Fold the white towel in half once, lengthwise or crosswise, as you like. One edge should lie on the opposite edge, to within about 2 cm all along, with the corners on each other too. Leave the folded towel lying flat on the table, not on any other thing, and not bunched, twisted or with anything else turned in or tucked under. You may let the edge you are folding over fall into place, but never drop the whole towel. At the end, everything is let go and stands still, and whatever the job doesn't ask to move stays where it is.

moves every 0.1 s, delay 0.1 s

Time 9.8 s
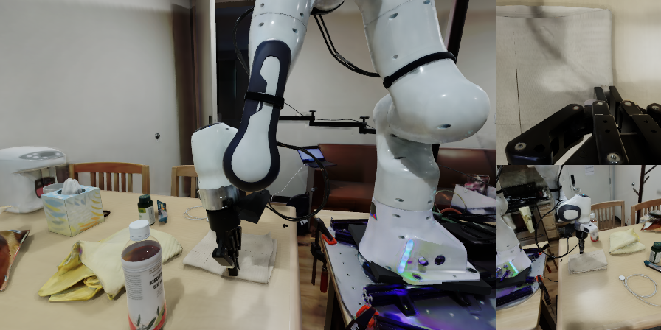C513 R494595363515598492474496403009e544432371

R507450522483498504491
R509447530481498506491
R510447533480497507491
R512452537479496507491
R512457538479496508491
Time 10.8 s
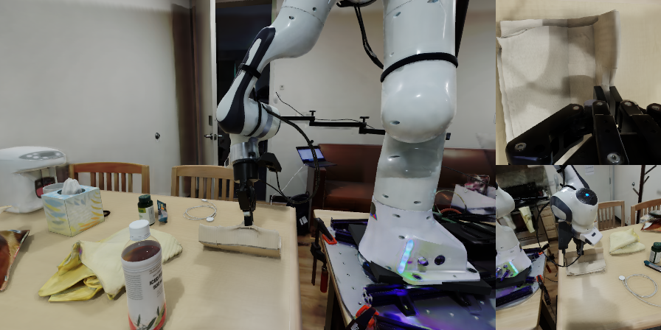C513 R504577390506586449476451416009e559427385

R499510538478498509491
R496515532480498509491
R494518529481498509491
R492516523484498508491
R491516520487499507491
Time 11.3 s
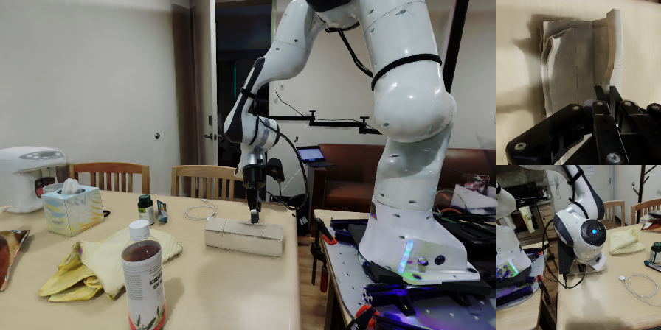C513 R507584401503573431479433428009e553435401

R490513515490499507491
R490512512493499506491
R490510508496499505491
R490503506497499505491
R489496507498499506491
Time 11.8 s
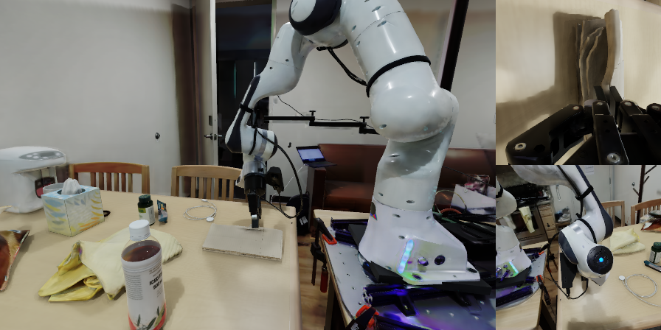C513 R508590404502567425479427434009e549442409

R489491508499499506491
R489489508499499506491
R490489507499499506491
R491489505499500505491
R494490502498500504491
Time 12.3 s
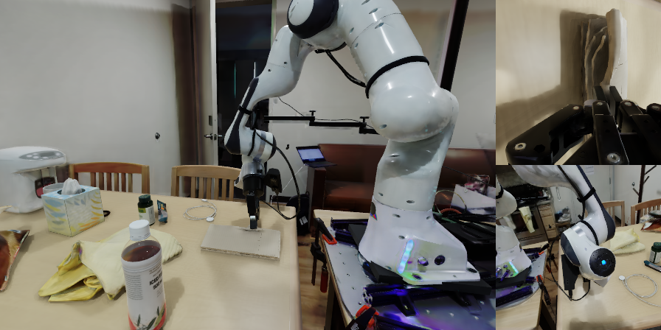C513 R505590406501567426483427434009e549443410

R498492500
R500494499
R501496498
R501497498
R500498498
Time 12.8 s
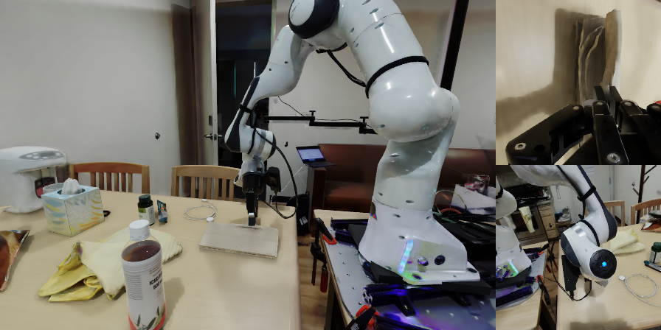C513 R505588406499566424485425435009e550443410

R501499498
R501500498
R502500499
R502500499
R502500499
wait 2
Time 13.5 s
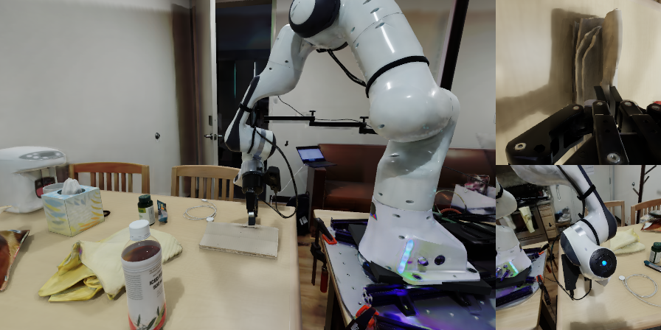C513 R505588405499565424485425435009e550443410

hold
hold
hold
R500501502501501499519
R500500502501501499519
R500499504501501499522
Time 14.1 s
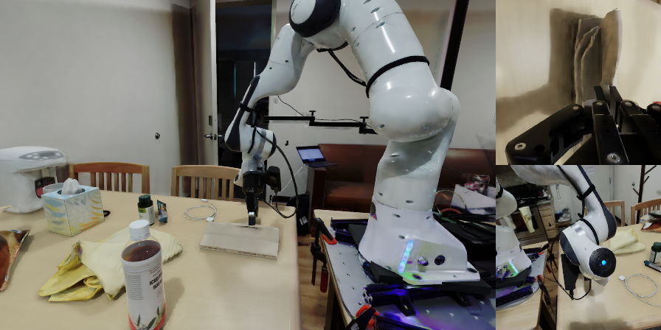C513 R505587405499565424485425435018e550442410

R500498505502501499513
R501491510504500498516
R501484515506500498511
R503473518508500497527
R506465520510499496518
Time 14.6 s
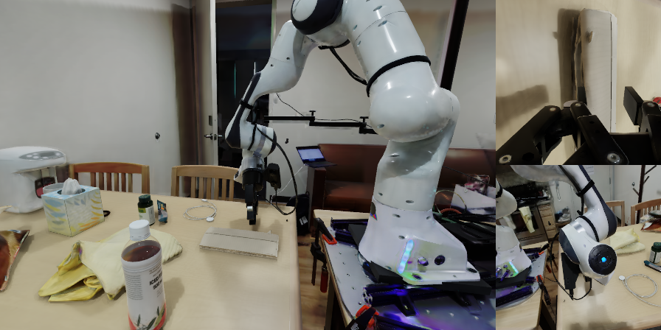C513 R504584409497568427483428433043e552439407

R509459516512498495526
R511455511512497494518
R512459504510497494509
R512464500509497494500
R511475499507498495500
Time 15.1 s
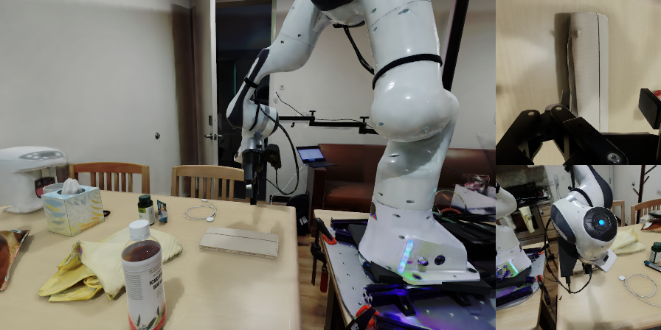C513 R504569414499577436481437424070e559431398

R511483499505498496500
R510491499503498496500
R509497500502498496500
R507500501501498496500
R506501501501497497500
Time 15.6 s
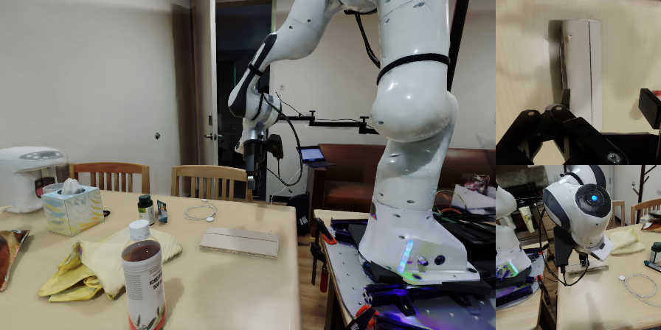C513 R506565414499579439480440422070e563427392

R505501501501497497500
R505501501501497497500
R503501501500498497500
hold
hold
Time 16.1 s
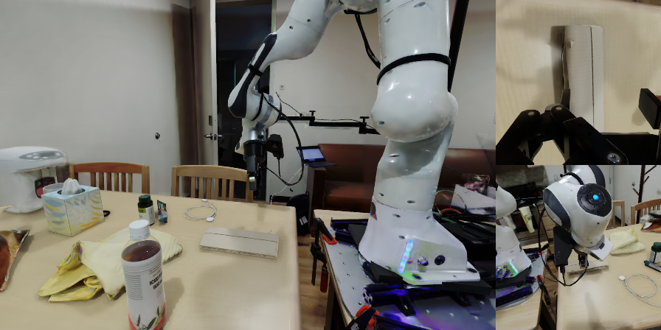C513 R507565413503580440481441421070e563427392

R499500502
R498500502
R498500502
R498501501
R499502501
